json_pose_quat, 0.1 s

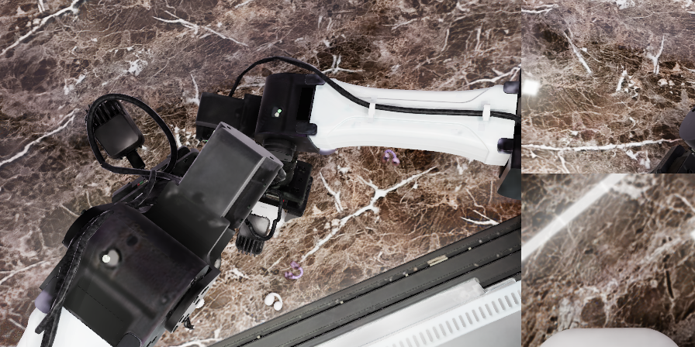R 201 55 40, -36 27 -89, 63 78 -2, 68. L 252 152 239, 54 6 -84, 22 -97 7, 40. Camera 124 88 753, 17 -7 -98, -38 -93 0
{"right": {"position": [0.201, 0.055, 0.040], "rotation": [0.222, -0.325, -0.917, -0.069], "gripper": 0.068}, "left": {"position": [0.252, 0.152, 0.239], "rotation": [0.001, 0.952, 0.114, 0.284], "gripper": 0.040}}

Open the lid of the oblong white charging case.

{"right": {"position": [0.213, 0.071, 0.079], "rotation": [0.265, -0.299, -0.901, -0.170], "gripper": 0.064}, "left": {"position": [0.236, 0.133, 0.272], "rotation": [0.033, 0.945, 0.099, 0.310]}}
